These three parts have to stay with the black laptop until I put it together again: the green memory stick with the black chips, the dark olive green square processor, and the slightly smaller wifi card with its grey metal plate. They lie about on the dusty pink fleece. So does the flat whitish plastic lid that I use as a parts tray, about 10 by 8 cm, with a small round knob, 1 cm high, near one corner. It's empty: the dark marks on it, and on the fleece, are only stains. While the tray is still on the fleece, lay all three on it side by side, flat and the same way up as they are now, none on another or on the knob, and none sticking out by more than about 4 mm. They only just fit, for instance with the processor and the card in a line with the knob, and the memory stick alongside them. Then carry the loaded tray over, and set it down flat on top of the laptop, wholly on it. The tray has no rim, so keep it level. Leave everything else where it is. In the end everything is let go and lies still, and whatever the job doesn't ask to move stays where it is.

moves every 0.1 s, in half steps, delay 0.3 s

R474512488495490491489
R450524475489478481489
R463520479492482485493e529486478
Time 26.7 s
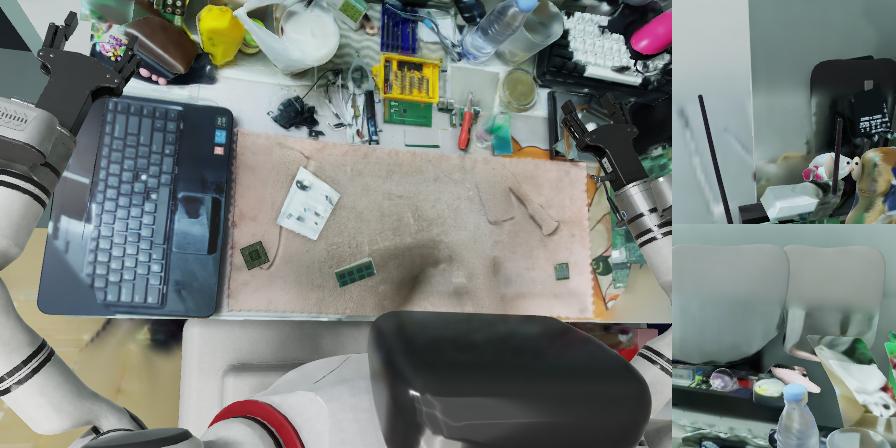C574 R633660323479528594597497523063e620650203 L467656328527525593596503472063e474651210

R466520477492484485500e535484475
R457526470489480479500
R468520476492484485500
R468522474491482483500
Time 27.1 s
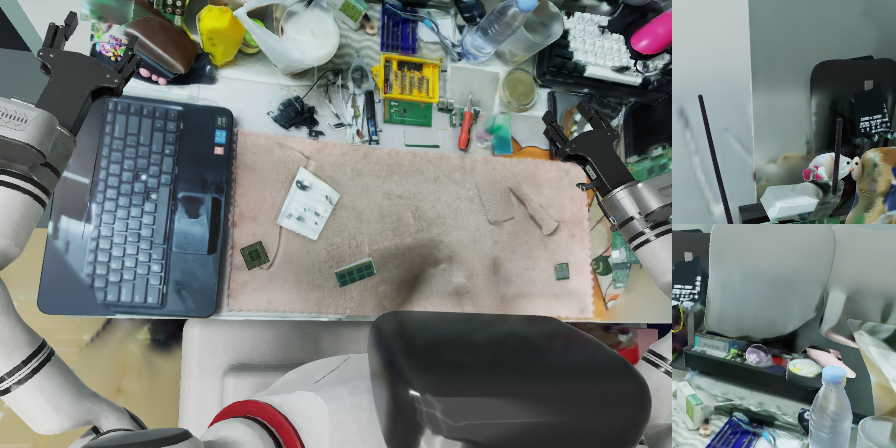C574 R625664319471536589593489535053e623649201 L467656328527525593596503472063e474651210

R453528467487476478500e533484491
R464520477490484485500e529486492
R472520476491484483500
R459528466489476477500
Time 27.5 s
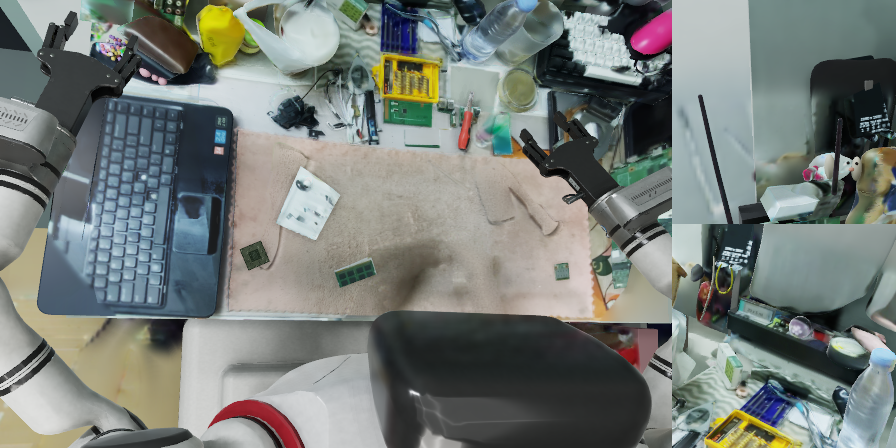C574 R616668314464546581585481548053e628647199 L467656328527525593596503472063e474651210

R468520474492482485500
R470520476492484485500
R459528466489476477500
R470518476492482485500
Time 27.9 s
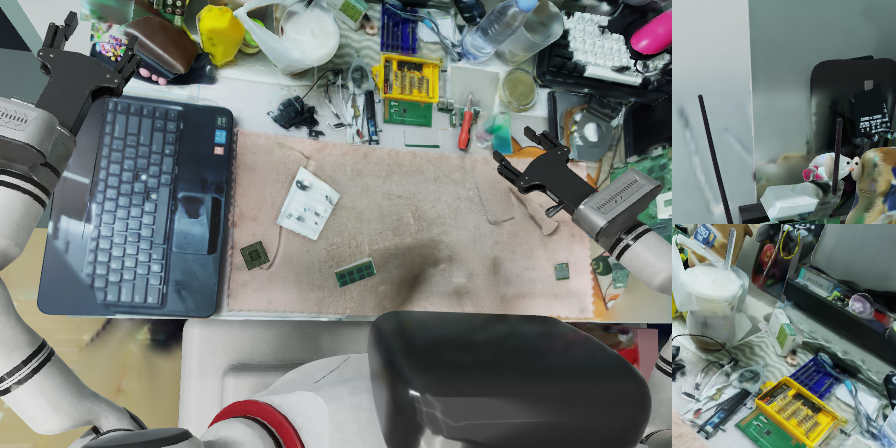C574 R609673308460555573576475560053e632645198 L467656328527525593596503472063e474651210

R474518475492484485500
R460528463489476479500
R453530456486470476500
R459528457486472474500
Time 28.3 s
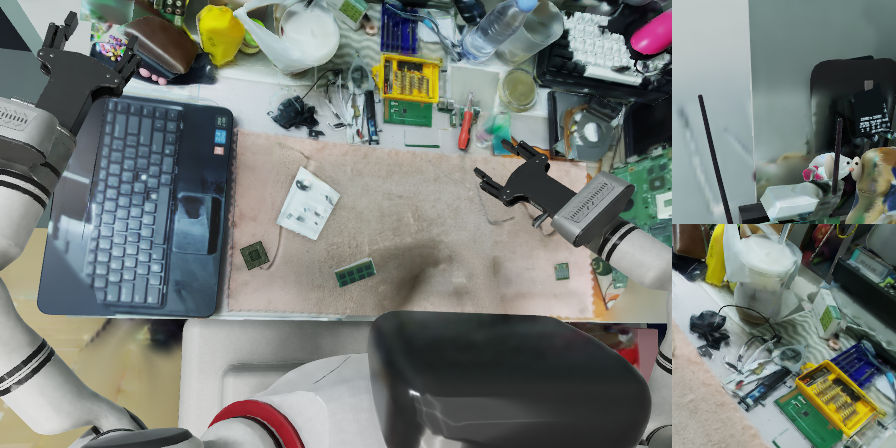C574 R602677302458565563563471572053e636644202 L467656328527525593596503472063e474651210

R459528457488472473500
R460528459488470473500
R464526459488470473500
R464524461488472475500
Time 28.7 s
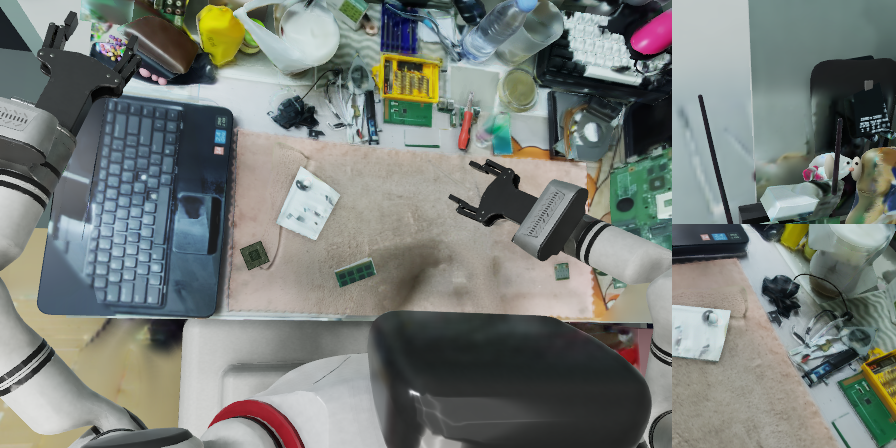C574 R594683295459576550546470584053e639643207 L467656328527525593596503472063e474651210

R466524461486472476500
R464520461488470475500
R466520461488470475500
R468520460486472476500
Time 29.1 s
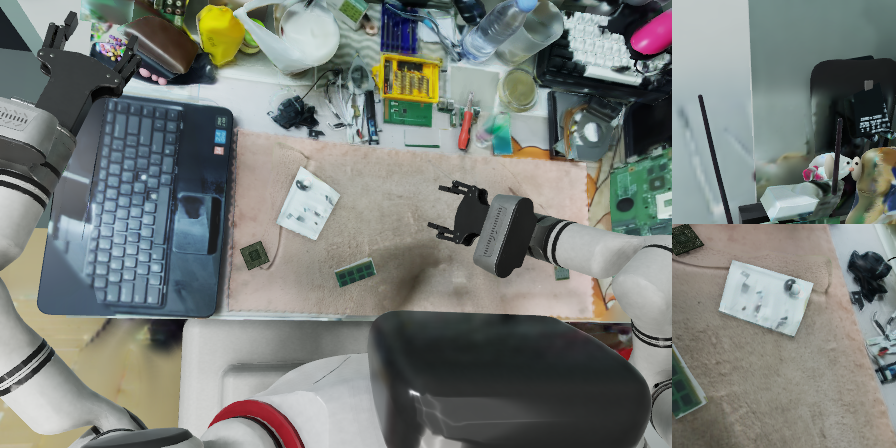C574 R585690284467589531519474595053e639643222 L467656328527525593596503472063e474651210

R468518462486472476500
R469516466489472477500
R479508479494482487500
R483506482494486489500e487478546
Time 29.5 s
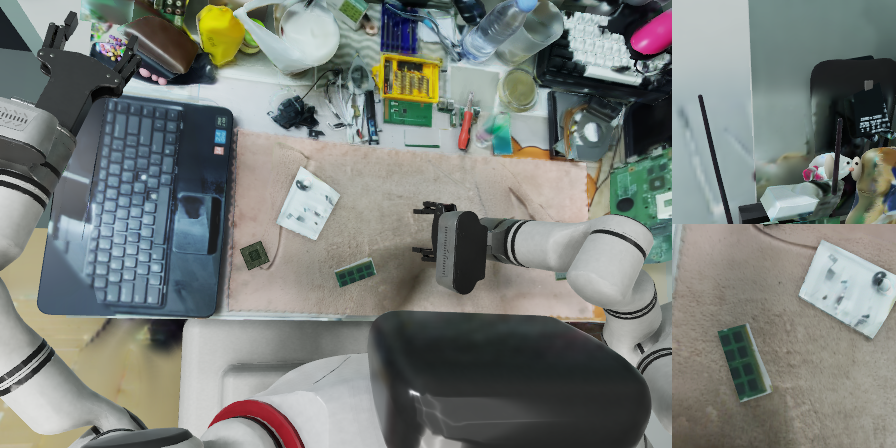C574 R579694276477596518497481598053e633642236 L467656328527525593596503472063e474651210

R487510480492484485500e488470554
R488506486494482487500
R488504488497488490500
R492502489497494494500
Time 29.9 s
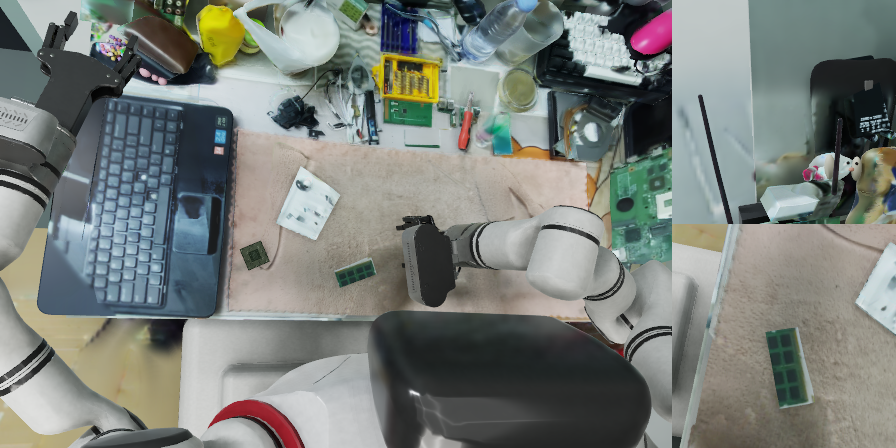C574 R574697270487599508482489598053e627640246 L467656328527525593596503472063e474651210

R493502493497494496500e500476530
R495504491495492495500e499470536
R495502493497490492500
R492504489497490492500
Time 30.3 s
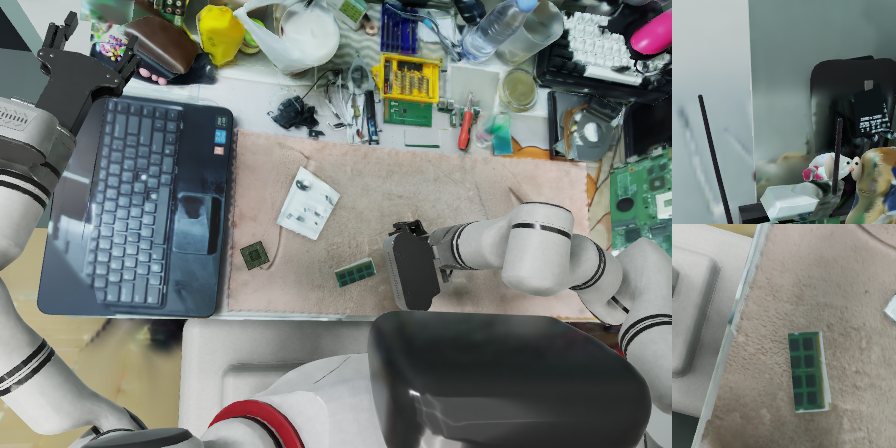C574 R572698267494600504472495596053e622637253 L467656328527525593596503472063e474651210

R490504487497490492500
R495502495497496496500e493482521
Re504482516
R503498504
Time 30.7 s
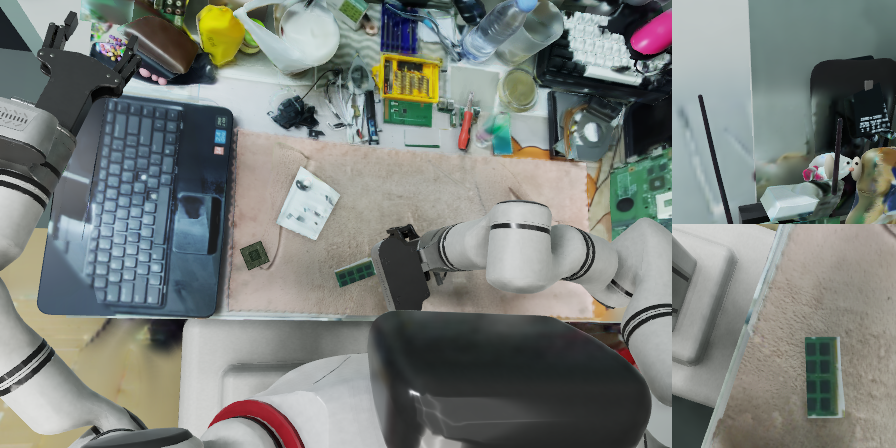C574 R571699265499600501466499594053e620634258 L467656328527525593596503472063e474651210

hold
hold
hold
hold
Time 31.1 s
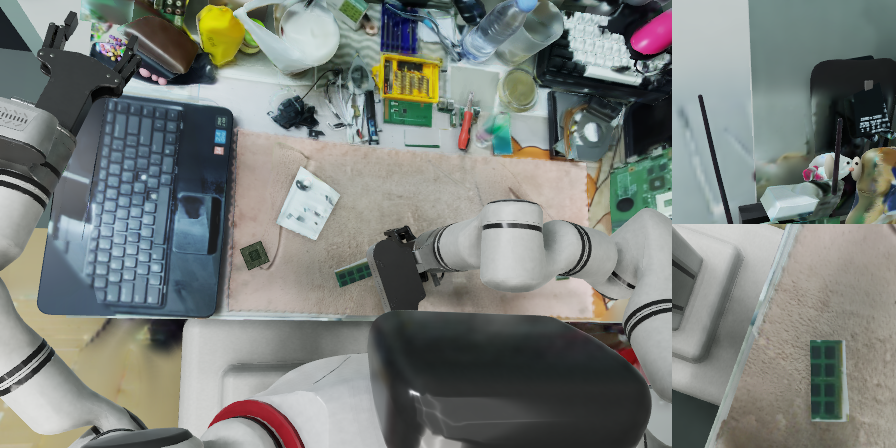C574 R570699265500600500465500594053e619632260 L467656328527525593596503472063e474651210

R480514491
R461528483
R453536481
R461534483e471500506
R470530488e479494509
R483516496
R490514497
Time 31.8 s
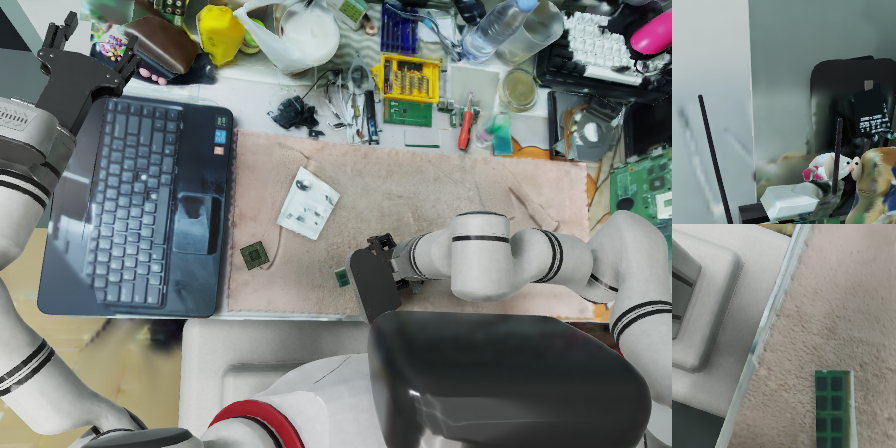C574 R564705262500600500465500594053e614634259 L467656328527525593596503472063e474651210

R491518495
R491520495e493492507
R493512497e496488513
R498510502
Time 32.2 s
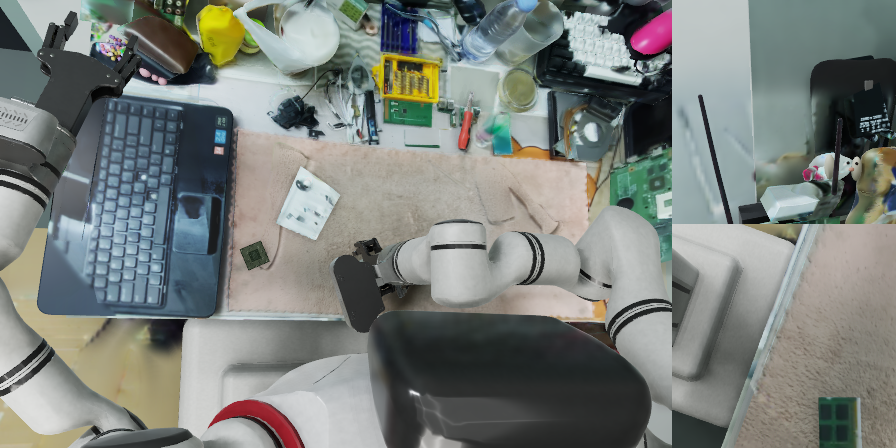C574 R561708261500600500465500594053e612634260 L467656328527525593596503472063e474651210

R500514500
R502512500
R500510498e499490508
R500510500e498488512
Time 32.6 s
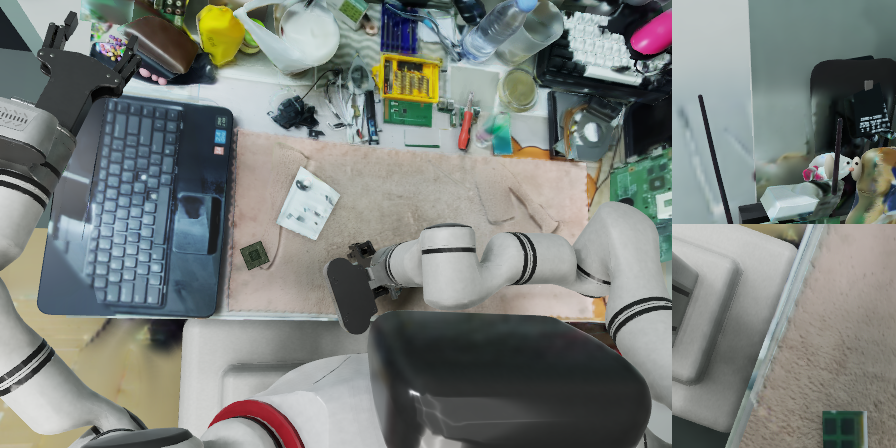C574 R559711260500600500465500594053e611633261 L467656328527525593596503472063e474651210

R501508504
R502506502
R502504500
R502504500
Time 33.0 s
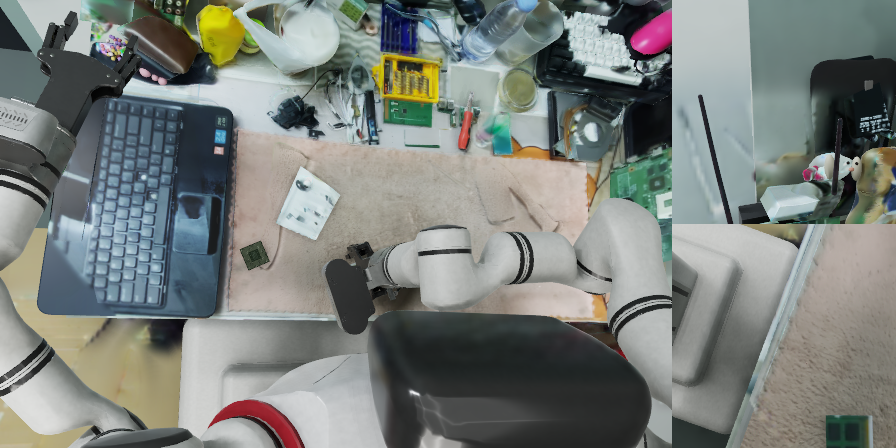C574 R559714260500600500465500594053e611632262 L467656328527525593596503472063e474651210

R502504500
R502504500
R502504500
R502504500
R502504500
R502504500
R502504500
R502504500
R502504500
R502504500
R502504500
R502502500
R502500500
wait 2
R502502500500500498489
R502504500500500498489
R502504500500500500472e499490508
R502504498500500500476e501490508
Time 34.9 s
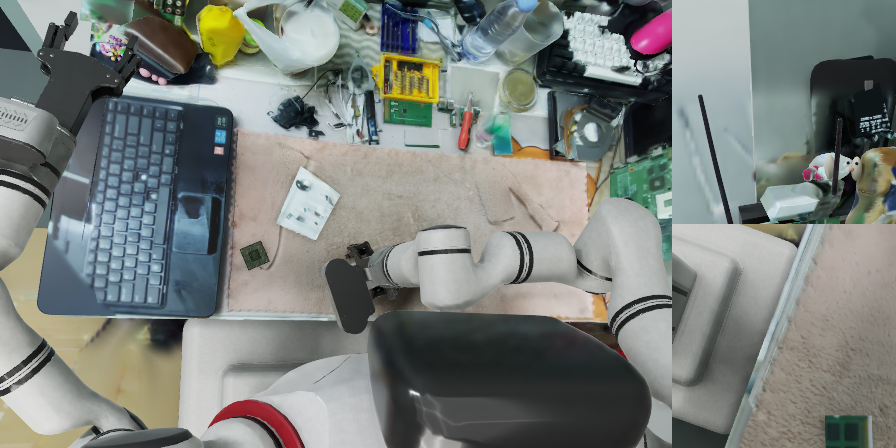C574 R559714260500600500465500594052e611631262 L467656328527525593596503472063e474651210

R504502499500500498485
R504502499500500498491
R504502499500500498491
R504502499500500498491
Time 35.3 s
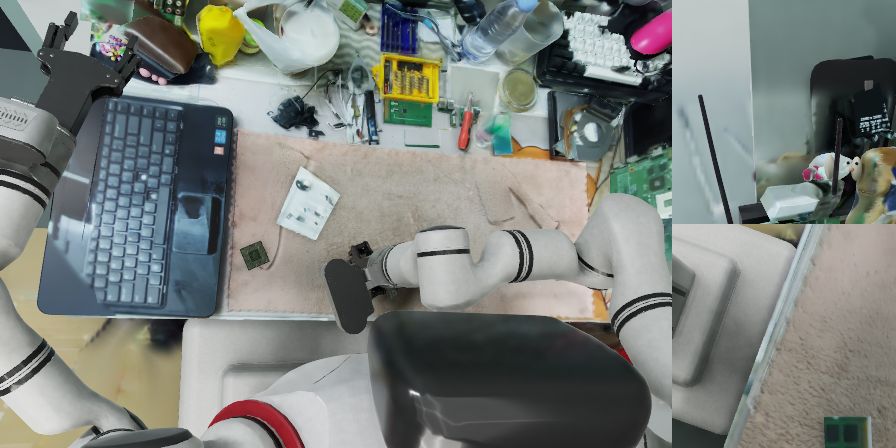C574 R559714260499600500465499594031e611630263 L467656328527525593596503472063e474651210

R504488499
R504474499
R495458507500514500490
R492454515500528500490
R487460524500532502490
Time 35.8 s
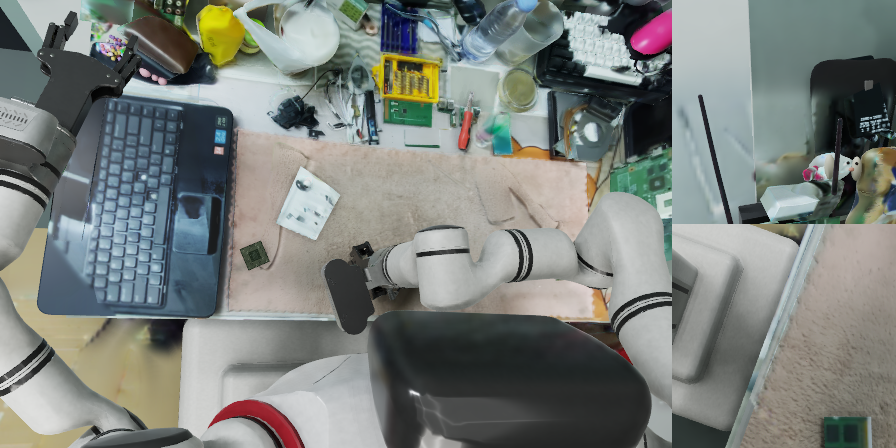C574 R559713260501600500465500594031e611630264 L467656328527525593596503472063e474651210

R482466531500534500490
R477476538500536500490e476476518
R473484538500536500490e474474518
R472490543502536500490
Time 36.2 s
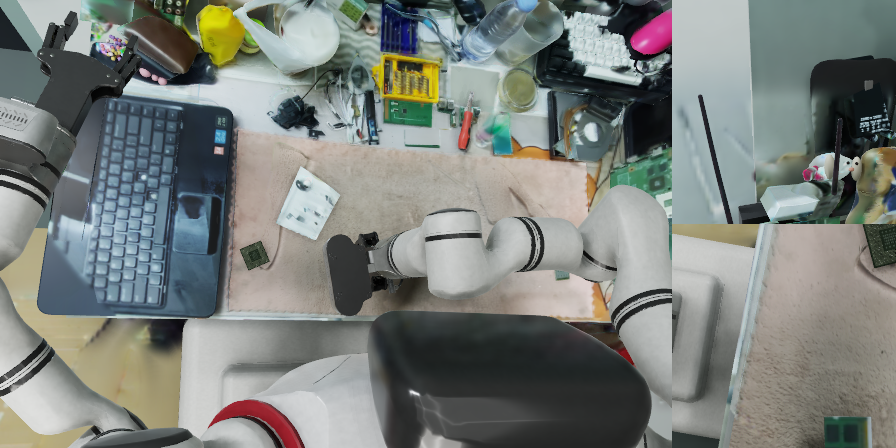C574 R558704264500600500485500599031e609627266 L467656328527525593596503472063e474651210

R473494536502530502490
R479496523500520502490
R483498521500518502490
R483498519500516502490e488480512
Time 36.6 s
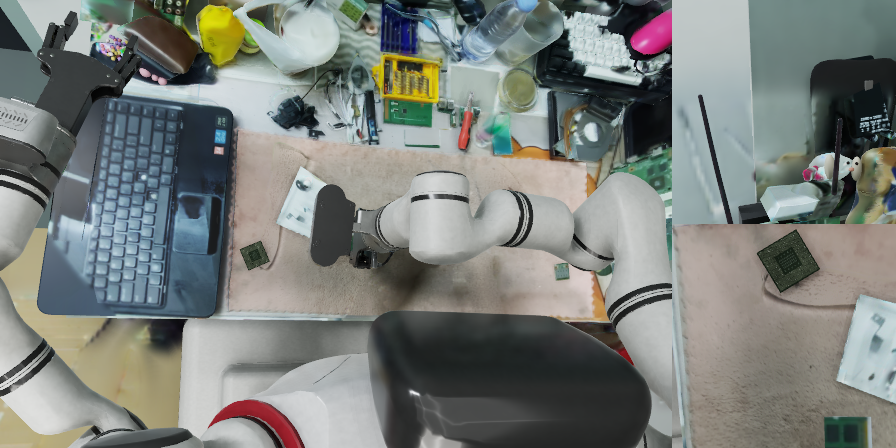C574 R553702272501600500512500599031e604624268 L467656328527525593596503472063e474651210

R484498516500514502490e488476514
R488496518502512500490
R492498513502510500490
R489498510500508502490
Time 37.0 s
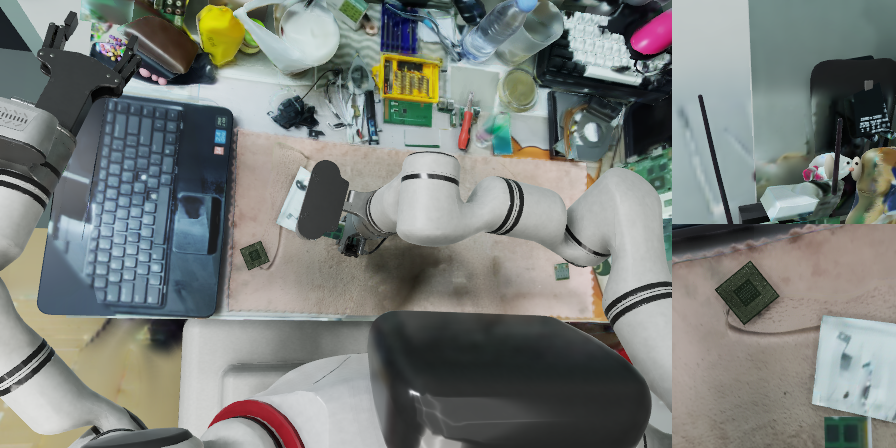C574 R550702276500600500524500597031e601623269 L467656328527525593596503472063e474651210

R488498512500510502490
R488498514500512500490e489482510
R489498510500506500490e491480509
R495496507
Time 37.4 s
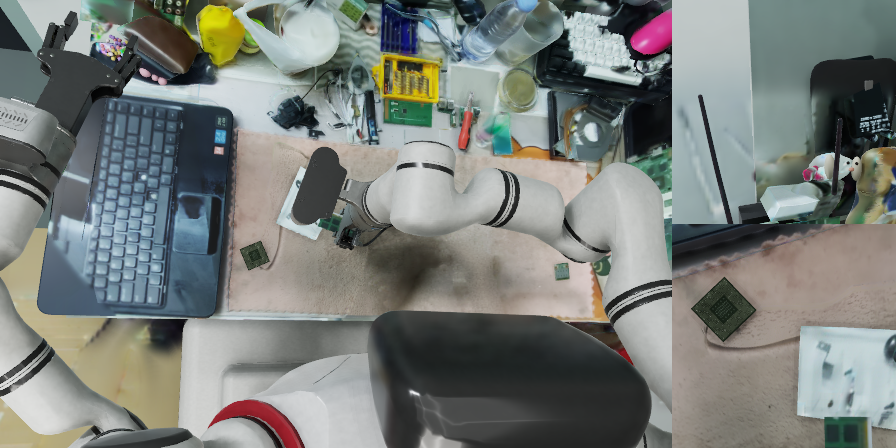C574 R549702279501600500533500595031e600620270 L467656328527525593596503472063e474651210

R496498503
hold
hold
hold
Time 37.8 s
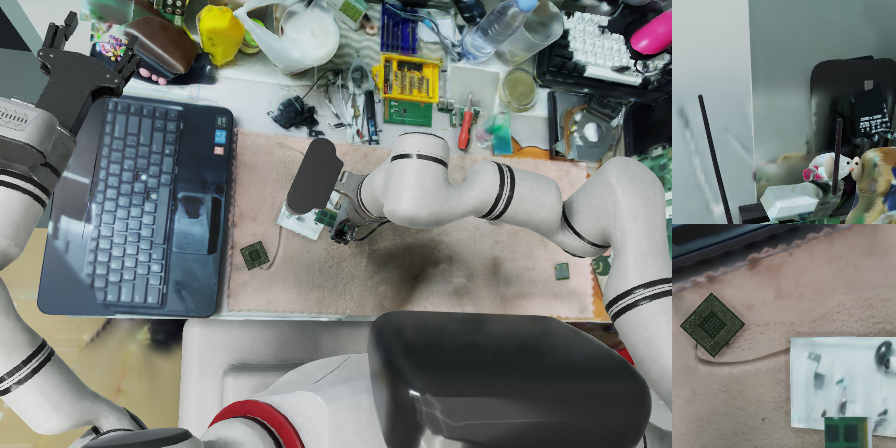C574 R548702280501600500536500593031e598618271 L467656328527525593596503472063e474651210

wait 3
R476510500
R454518501
R461512496
R467514495
R467518499500502502490e471488498
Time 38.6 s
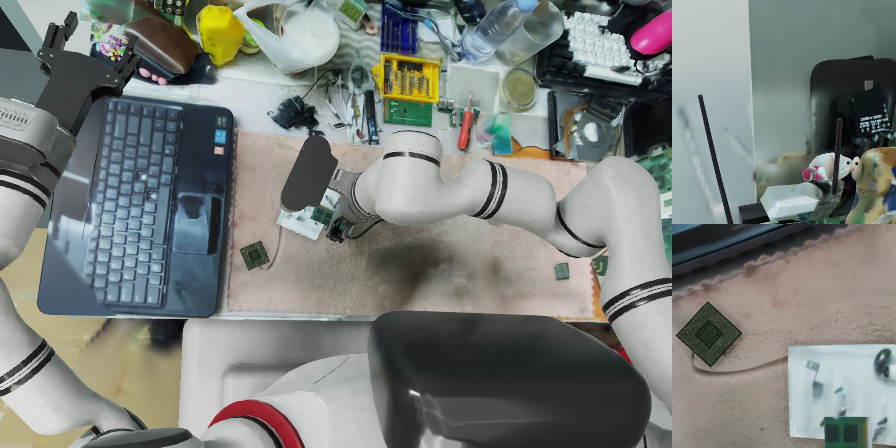C574 R546702281501600500537499593031e597618271 L467656328527525593596503472063e474651210

R465518495e471486498
R480510499
R485512496
R487514496
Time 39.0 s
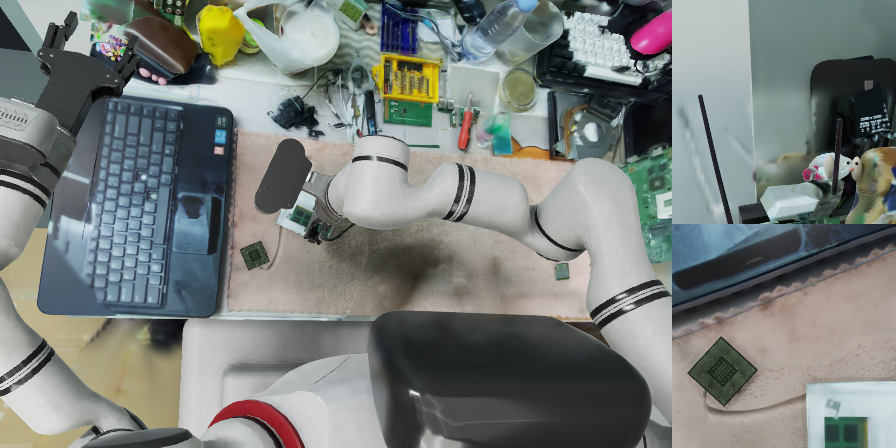C574 R538706281500600500538500593031e589617270 L467656328527525593596503472063e474651210

R489514496
R494512499e488486504
R496512499e491484505
R496510503
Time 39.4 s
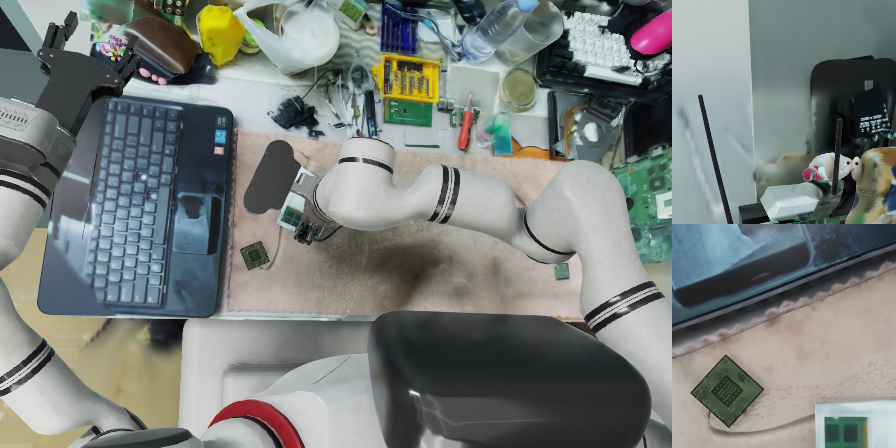C574 R535709280500600500538500593031e586617269 L467656328527525593596503472063e474651210

R498508500
R499508496
R500508498
R500506498e496492503
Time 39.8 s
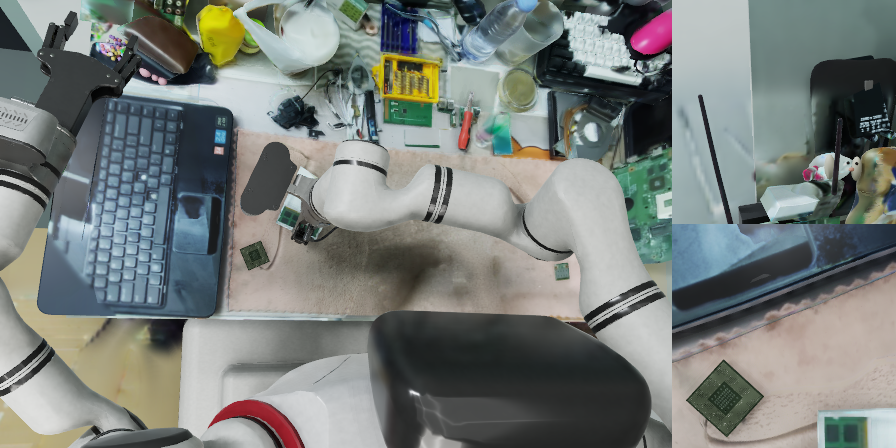C574 R535711281500600501537500593031e584615270 L467656328527525593596503472063e474651210

R500504498e496490503
hold
hold
hold
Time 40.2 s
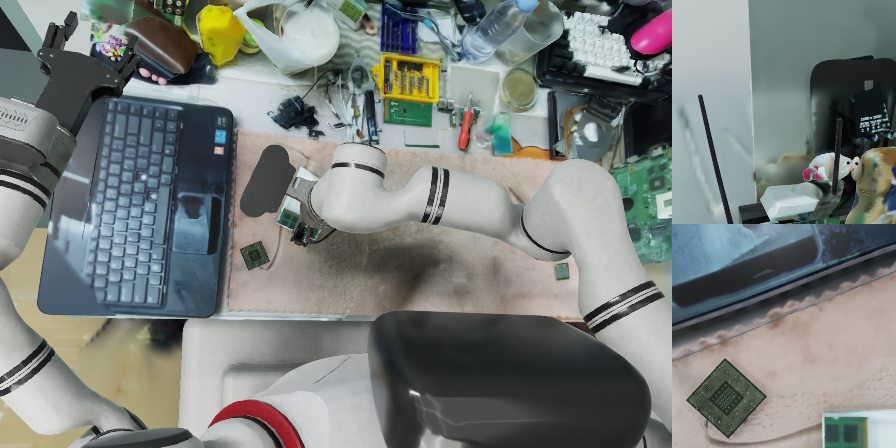C574 R535712280500600500537500593031e584615269 L467656328527525593596503472063e474651210

hold
R500502500
R500504500
R500504498500500500514
R500502498500500500507 Le486496490
Le486496490
hold
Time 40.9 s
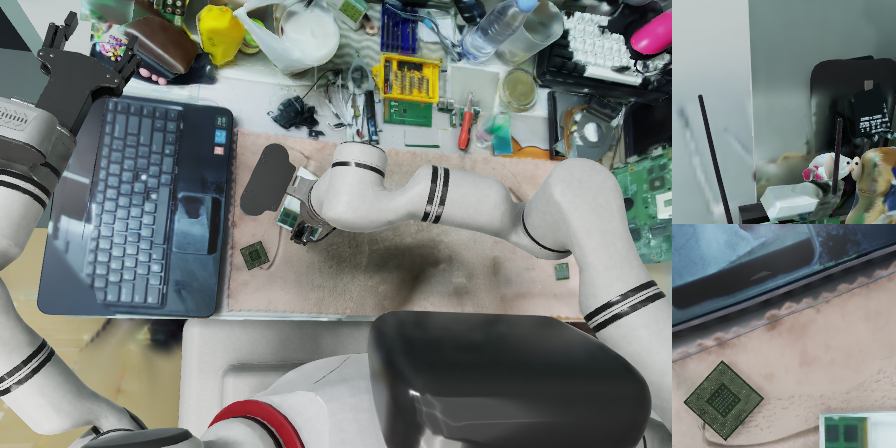C574 R535713281500600500537500593031e584614270 L467656328527525593596503472063e474651210

hold
hold
R500488498 L518516485491506507491
R502474498 L534532469484512514491
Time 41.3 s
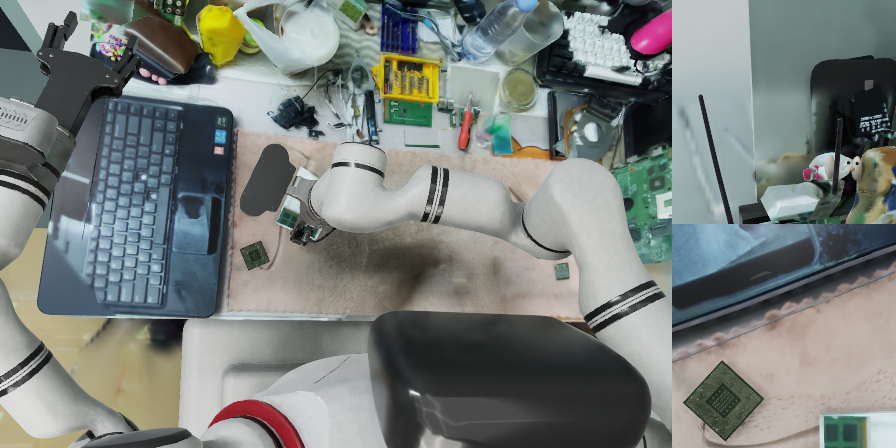C574 R535713281500600501537500593038e584614270 L467656328527525593596503472063e473650208

R530464496500506500513 L537540462480514517494
R553464492500512500513e559470530 L535540461480514517500e461480467
R549478501500510498508e544474522 L523526474488510512500e459480470
R548484499500512500500 L513522476490506512500
R561488489500516500500 L518524473488508512500
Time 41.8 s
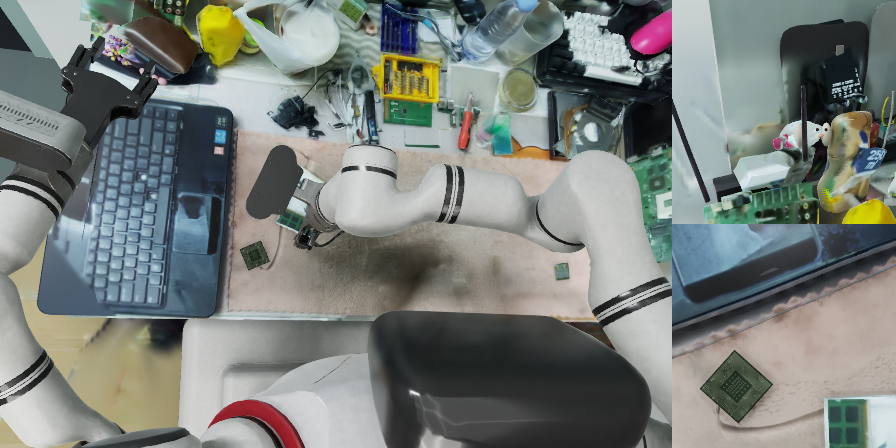C574 R538708278499600500540500592045e588612272 L474662323531537587593507464055e471649206

R575488491502518498500 L524528470486510512500
R548492499502512498500 L514518482491506509500
R550494497500510500500 L515516482491506509500e474486490
R561492491500516500500 L520522473487508510500e470484490
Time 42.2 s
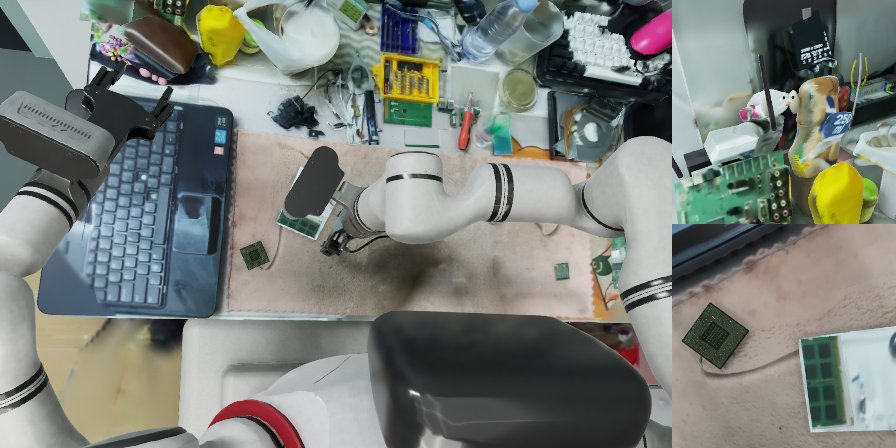C574 R549704276499600500549500587050e600609275 L478667317533548581590511457055e465647202

R575494491500518498500 L520526469486510512500
R550496497502510500500 L513518480491506507500
R552498494502512498500 L515516482491508509500
R561496489500516500500 L520522473488510512500
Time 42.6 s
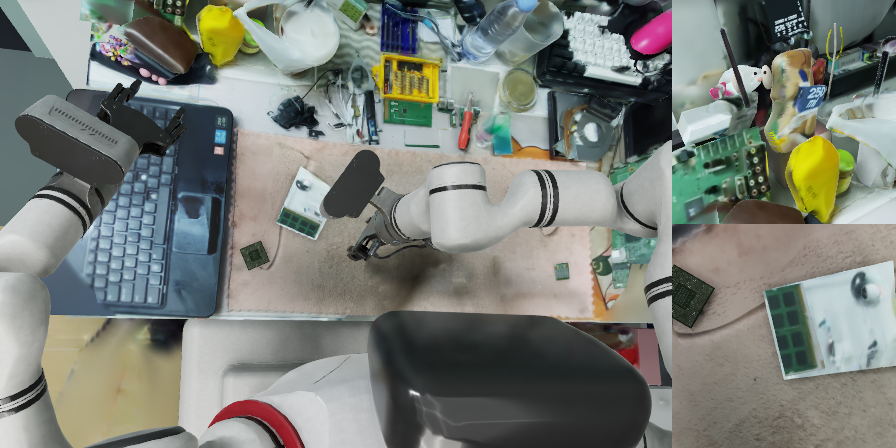C574 R560703273499600500557501582050e611609275 L482671313534556576587513452055e462645201

R575496489500518498500e575508475 L524524470488512512500
R550498497500512498500e550508481 L515514482493506507500
R549498493500512500500 L514514482491506507500
R561496489502516502500 L518520473487510510500
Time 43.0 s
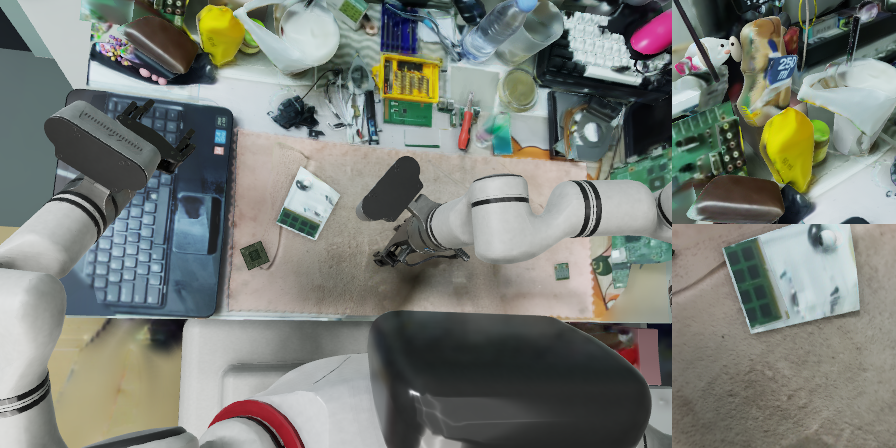C574 R571702271500600500565500576050e622608273 L485675307533564569583515446055e460644202

R575498487502520498500 L524522468488512512500
R549500493500512498500 L515514480493506509500
R547500493500512500500 L513514480491508509500
R561498489500516500500 L518518473487510510500
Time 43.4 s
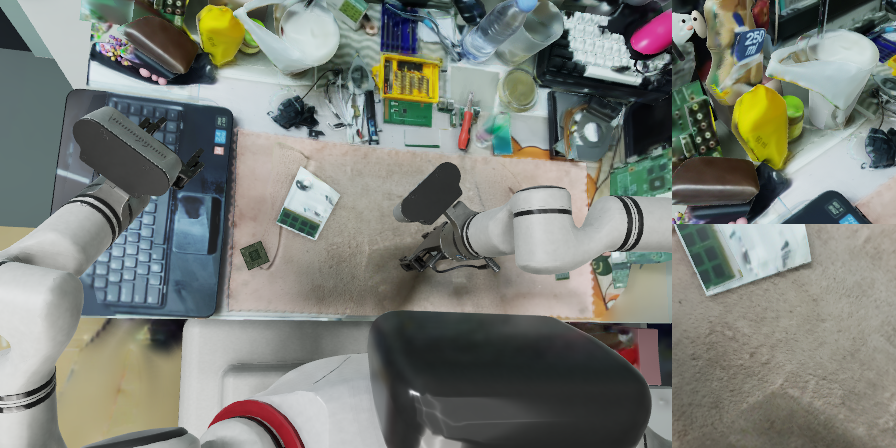C574 R583702268500600500573500569050e634609268 L488679302533572562579515440055e458644204

R575498489500518498500 L522520469488512512500
R548498495500512500500e543496461 L513512480493508507500
R547498493502512500500e544496457 L511512480491506507500
R563498487502516500500 L516518473487508510500
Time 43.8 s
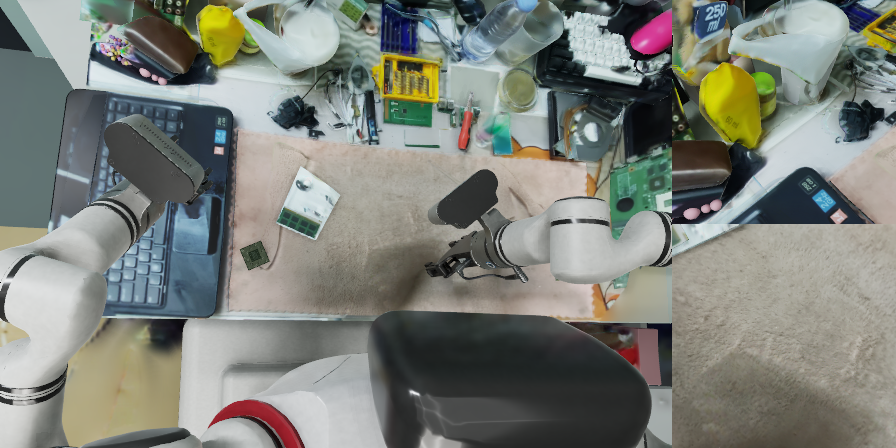C574 R592702266500600500578500563050e643607263 L491682298531577555575516436055e457643207

R577498485500520498500 L522520469488512512500
R550498495500514500500 L511512480493508509500
R547498493500512500500 L511510480491508507500
R561498489500516500500 L514516472487508510500
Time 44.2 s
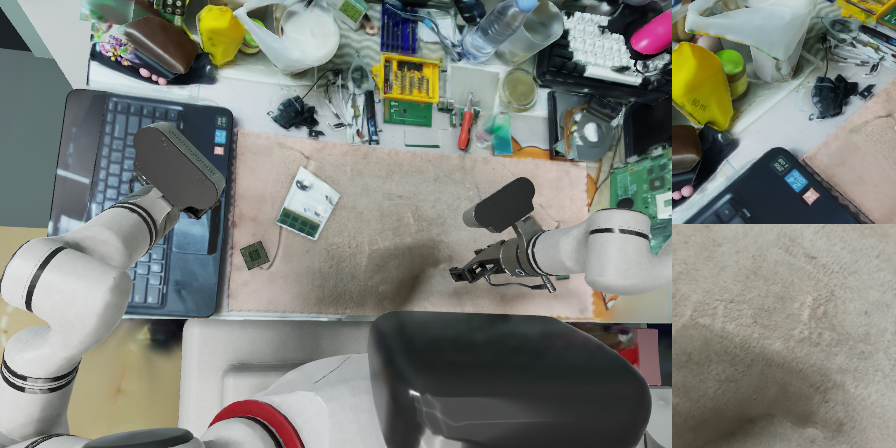C574 R605701263500600500585500553050e654604252 L494686292528584546570515430055e456644212

R576500483500520498500 L517518467488512512500
R549500491500512498500e524484454 L513512480493508507500
R549498491500512500500e519484453 L513510480493508507500
R561498487500516500500 L514514472487508510500
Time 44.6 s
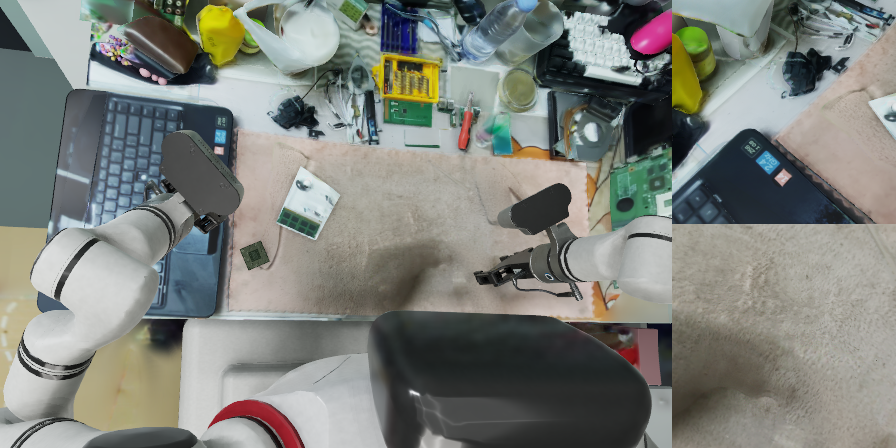C574 R617701261500600500590500544050e661599242 L497689287524589538565514425055e456644217

R580500480500522498500 L520516469488510512500
R549500491502514500500 L514510482493508507500
R551500488500514498500 L511510480491508507500
R559498489500514500500 L512514470487510510500
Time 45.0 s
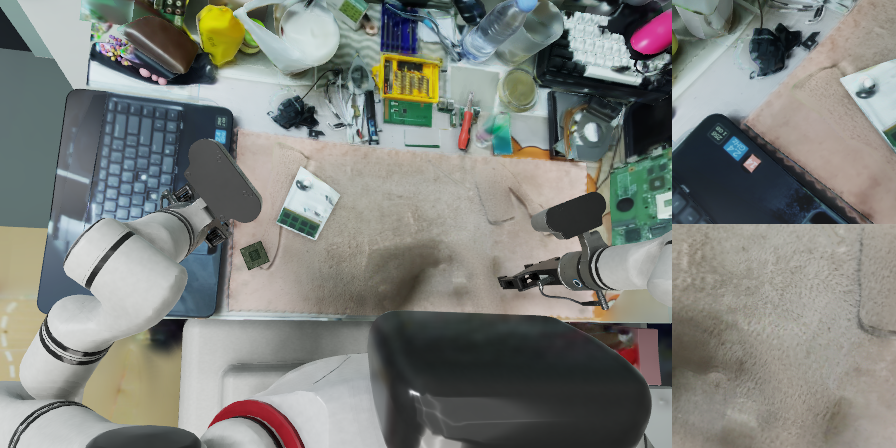C574 R628701258499600500593501535050e666594232 L499692281520593529560512421055e457644222

R577498485500518498500 L517516467487512510500
R549498491500514498500 L511510480493506507500e494490527
R547498491500514498500 L511510478491508507500e493488535
R551498492502514500500 L508512473488512512500
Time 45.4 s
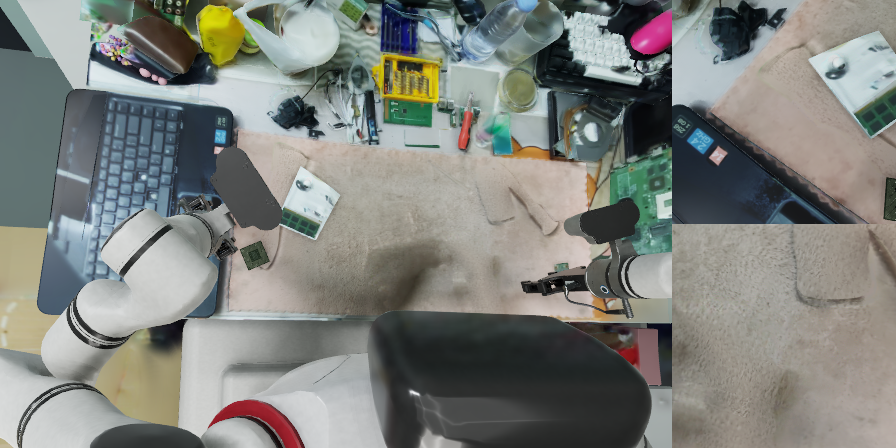C574 R639702256499600500597501526050e668588224 L502695276516597521554509417055e459645228

R557498488500514500500e501486467 L512512472487510510500
R539498490500510500500e500494476 L511508480493508507500
R531500491500510500500 L509508478493506507500e492484531
R527500494500508500500 L509508478491506507500e489480538
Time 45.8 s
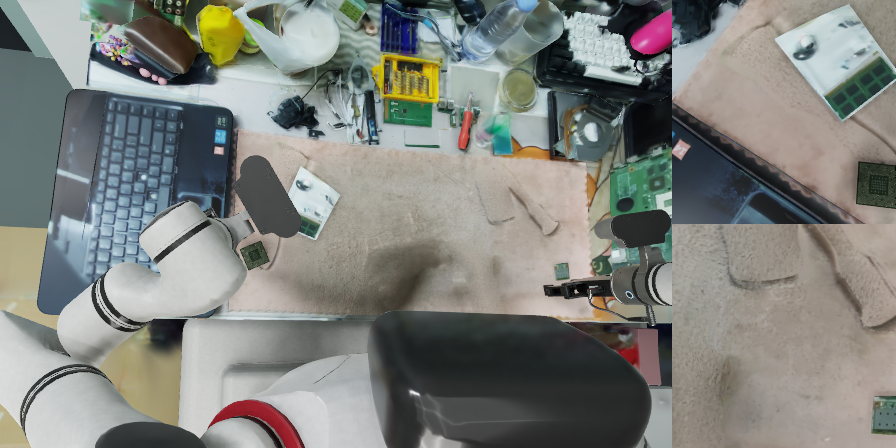C574 R650702254500600500599500517050e668584218 L504697271510599512549506413055e460643235

R526498498500508500500 L504508483493510507500
R520498497 L504506485495506505500
R516498500502504498500 L504506485495504505500
R514498500502506498500 L506506487495504505500e492480531
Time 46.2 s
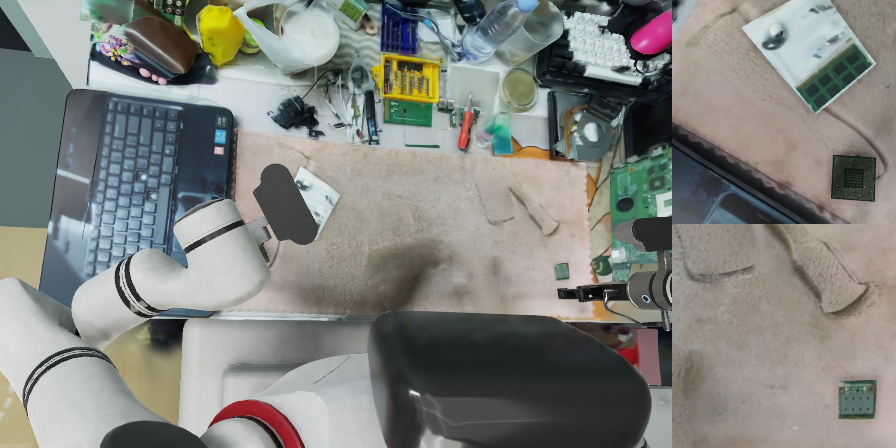C574 R656702252500600500599500512050e668583215 L506699267506600507546503411055e460642240

R516498500 L506506487495504505500e487474536
R518498499500504500500 L500504488495508505500
R514498500 L502504488494506503500
R506498501 L501502494
